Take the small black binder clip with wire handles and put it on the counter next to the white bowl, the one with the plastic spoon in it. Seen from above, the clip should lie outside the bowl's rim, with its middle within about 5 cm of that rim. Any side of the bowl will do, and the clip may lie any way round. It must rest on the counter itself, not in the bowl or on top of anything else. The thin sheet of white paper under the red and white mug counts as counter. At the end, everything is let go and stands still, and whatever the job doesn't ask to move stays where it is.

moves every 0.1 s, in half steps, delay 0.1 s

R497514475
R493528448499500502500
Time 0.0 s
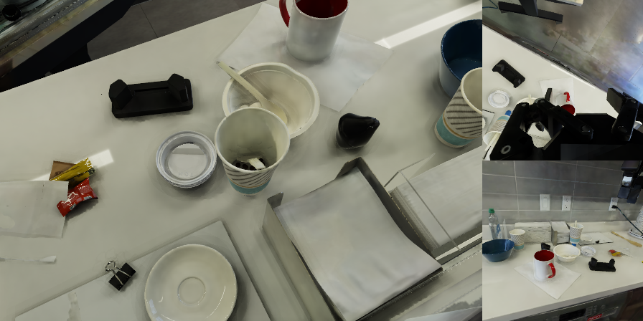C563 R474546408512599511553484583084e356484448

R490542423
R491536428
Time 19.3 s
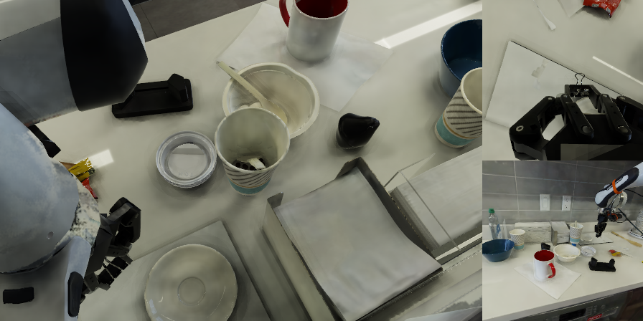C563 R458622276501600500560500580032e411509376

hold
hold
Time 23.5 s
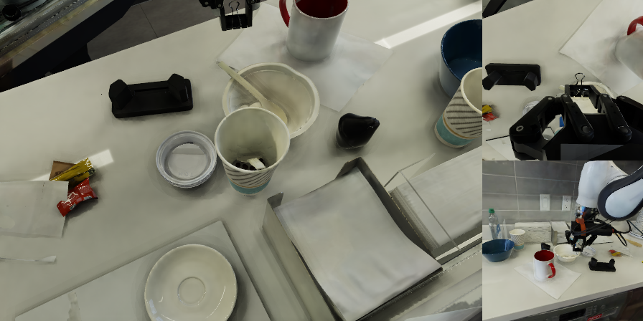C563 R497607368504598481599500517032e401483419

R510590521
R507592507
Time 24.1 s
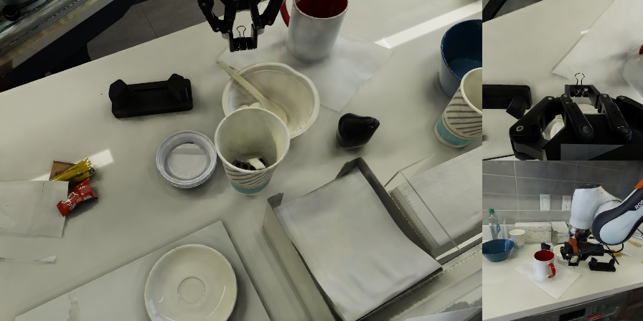C563 R499625371502598482599501517032e412488415

R500528486
R500526488
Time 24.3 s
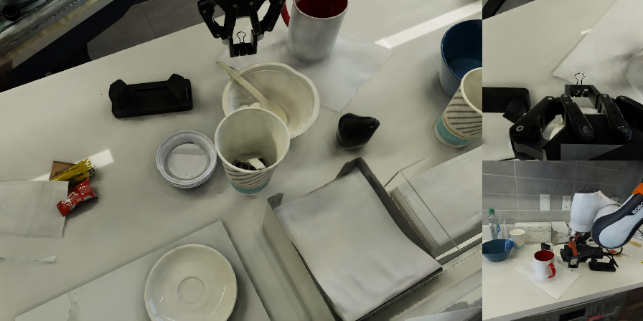C563 R499627370502598482599501517032e413489414

R500520488
R499518490
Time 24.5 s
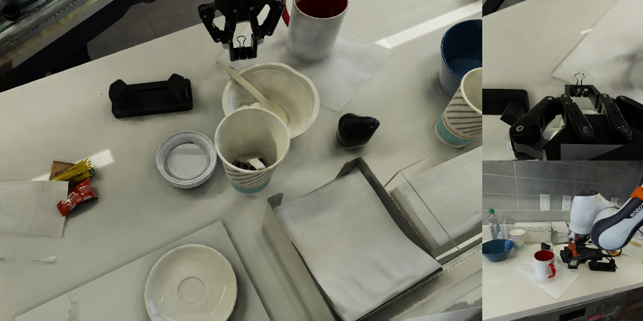C563 R499629370502598482599501517032e415490414

R499516490
R499518490
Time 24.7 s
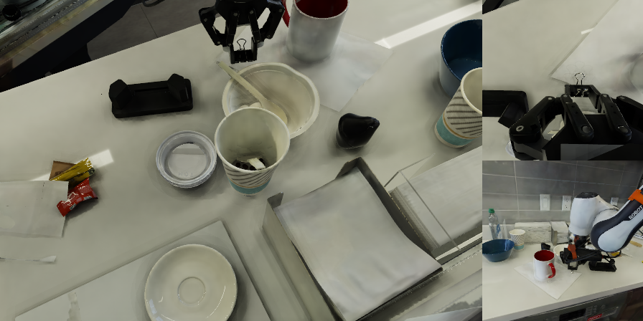C563 R500630370502598482599501517032e416490413

R498518489
R499514490
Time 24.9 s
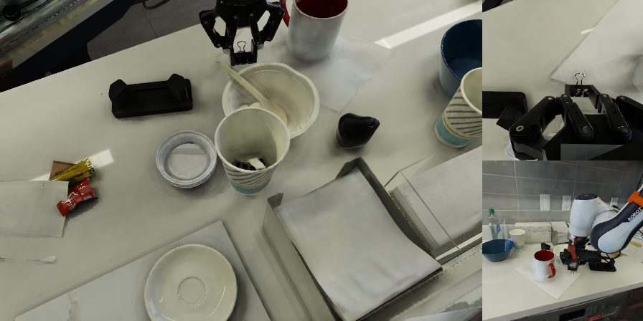C563 R500631370502598482599501517032e416491413

R499508490
R498504492
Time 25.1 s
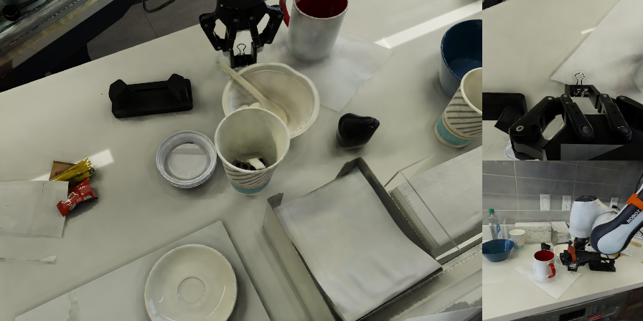C563 R500632369502598482599501517032e417491413

R498500492
R497500493
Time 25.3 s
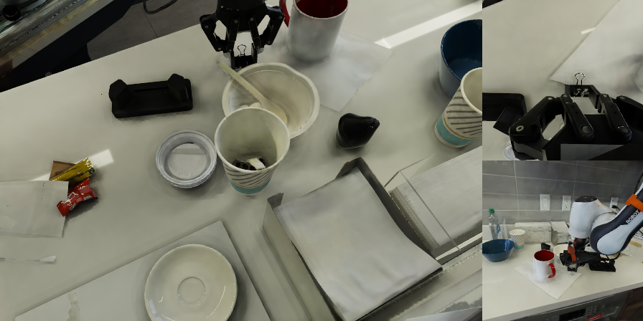C563 R500633369502598482599501517032e417491413

R497500493
R497500493
R498500496
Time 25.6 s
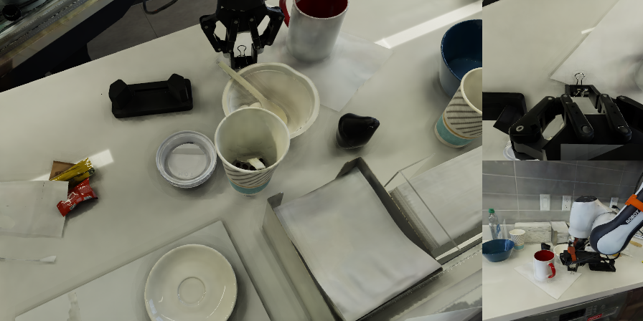C563 R500633369502598482599501517032e417491412

hold
hold
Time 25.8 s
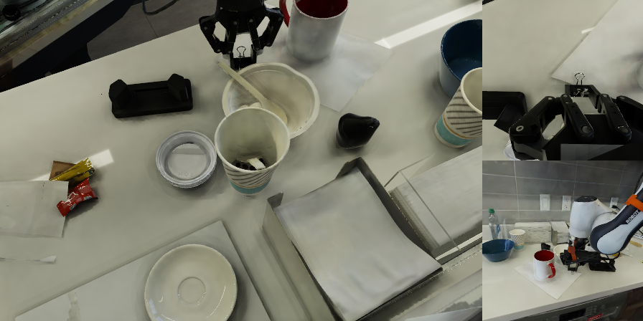C563 R499632368502598482599501516032e417491412

hold
hold
R501500503500500500517
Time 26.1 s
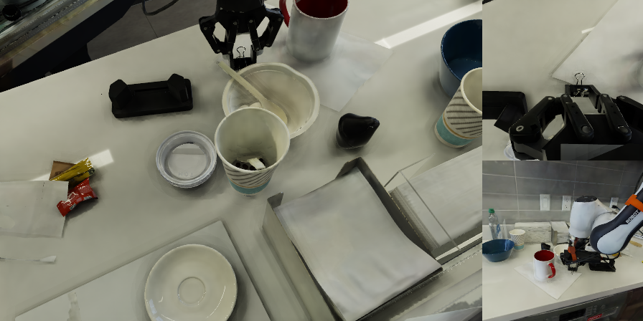C563 R499633368502598482599501516032e417491412

R501500503500500500517
R501500503500500500517
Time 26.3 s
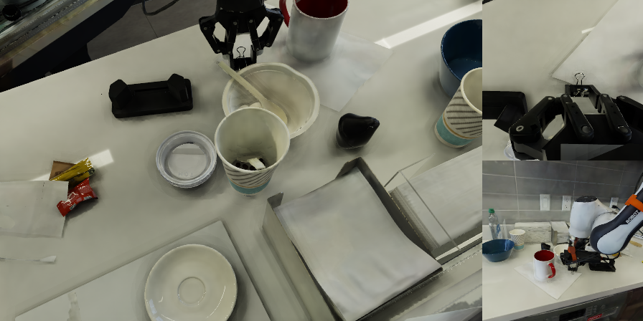C563 R499633368502598482599501517038e417491412

R501500503500500500510
hold
